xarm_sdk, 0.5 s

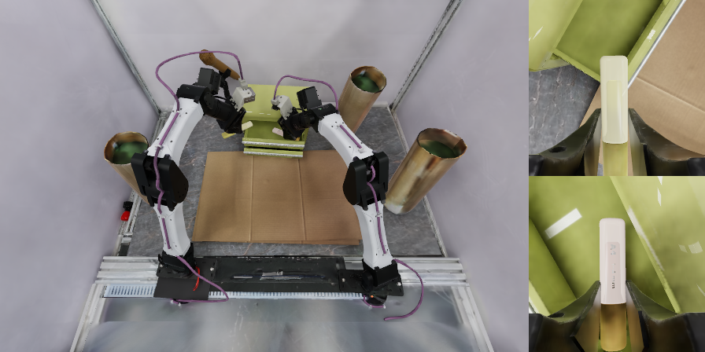R 516 -10 116, 37 60 -71, 88 -47 6, 23. L 462 162 202, 35 -56 -75, -85 -52 -1, 23. Camera -98 6 853, 49 7 -87, 8 -100 -3
right.set_servo_cartesian([515.5, -10.3, 115.9, 175.4, -44.6, 65.0])
right.set_gripper_position(231)
left.set_servo_cartesian([462.4, 162.5, 201.9, -179.5, -41.7, -58.7])
left.set_gripper_position(229)

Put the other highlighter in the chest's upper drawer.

right.set_servo_cartesian([525.8, -9.3, 120.7, 176.0, -45.9, 64.5])
right.set_gripper_position(348)
left.set_servo_cartesian([462.3, 162.4, 201.9, -179.5, -41.7, -58.7])
left.set_gripper_position(160)
